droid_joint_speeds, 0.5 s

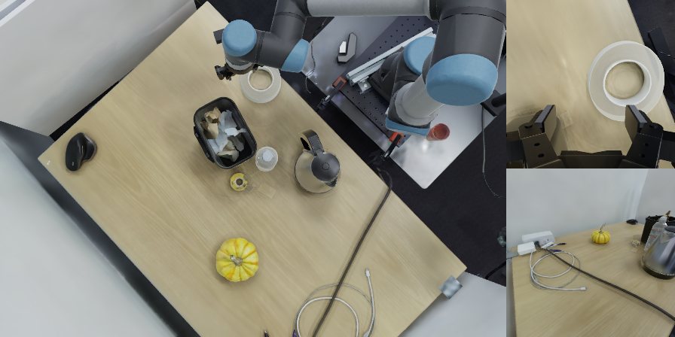R joints -239 -84 116 -122 -90 59, 364 -338 165, 0 0 -100, -89 46 -1, 62. Camera 598 -60 1476, -5 -5 -100, -70 71 0

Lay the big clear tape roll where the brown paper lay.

[0.00, 0.16, 0.08, -0.23, 0.00, 0.02, 0.27]
